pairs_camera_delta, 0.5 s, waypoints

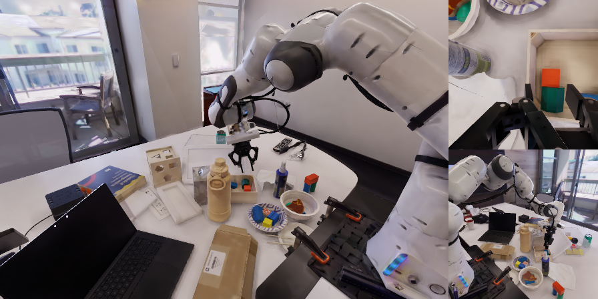R 103 89 979, 24 95 19, -97 23 7, 41. Camera 667, 1 -88 -48

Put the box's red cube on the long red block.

position x=-16 y=+23 z=+16 rotation rx=+2.5 ry=-2.6 rz=-3.1 grip=+1
